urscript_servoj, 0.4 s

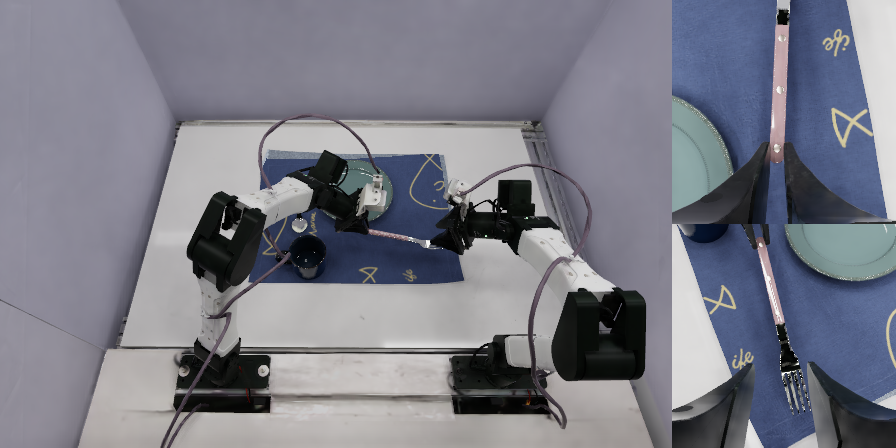R joints 1 74 44 -22 -54 -46, 288 -180 144, 34 82 -47, 92 -39 -1, 44. L joints -32 113 78 -24 47 53, 329 -17 92, -11 -81 -58, -99 14 -1, 12. Camera -178 53 960, 51 0 -86, 0 -100 0
servoj([0.0157, 1.2914, 0.7708, -0.3882, -0.9505, -0.8033]) # right
rq_move(135) # right
servoj([-0.5540, 1.9793, 1.3692, -0.4260, 0.8264, 0.9289]) # left
rq_move(224) # left

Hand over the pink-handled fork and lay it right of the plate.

servoj([0.0712, 1.3440, 0.7714, -0.4056, -0.9932, -0.8855]) # right
rq_move(136) # right
servoj([-0.5540, 1.9573, 1.3375, -0.4331, 0.9210, 0.9591]) # left
rq_move(255) # left
